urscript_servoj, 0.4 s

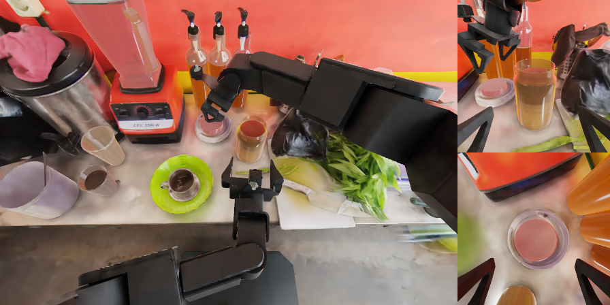R joints -61 5 78 -50 -57 22 54, 654 63 121, 16 37 -92, 92 -39 0, 94. L joints 8 -5 -75 89 20 69 8, 461 -38 128, 99 -8 -6, -8 -100 1, 98. Torso joints 11. Base. Camera 218 25 598, 50 -1 -86, 0 -100 1
servoj([-1.0561, 0.0857, 1.3637, -0.8750, -0.9883, 0.3778, 0.9342]) # right
rq_move(15) # right
servoj([0.1437, -0.0839, -1.3043, 1.5529, 0.3471, 1.2026, 0.1353]) # left
rq_move(6) # left
set_torso([0.011])
set_base([0.000, 0.000, 0.0000])

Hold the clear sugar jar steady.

halt
